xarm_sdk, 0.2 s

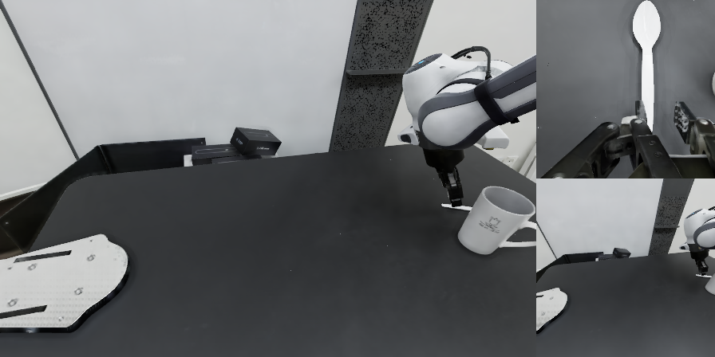R 625 -127 37, -29 -43 -86, -85 53 2, 32. Camera 271 448 463, 76 -21 -61, -25 -97 2
arm.set_servo_cartesian([624.7, -127.0, 37.2, 178.8, -31.2, -121.4])
arm.set_gripper_position(310)

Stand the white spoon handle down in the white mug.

arm.set_servo_cartesian([629.2, -131.5, 23.3, 180.0, -29.8, -122.5])
arm.set_gripper_position(307)
